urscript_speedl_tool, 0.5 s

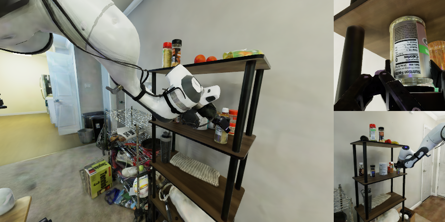R 262 180 481, 71 69 14, -18 0 98, 55. Camera 247, 1 22 98, 100 -2 0

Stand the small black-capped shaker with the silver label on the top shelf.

speedl(in_tool([-0.036, 0.000, -0.035, 0.00, 0.00, 0.00]), a=5)
rq_move(211)
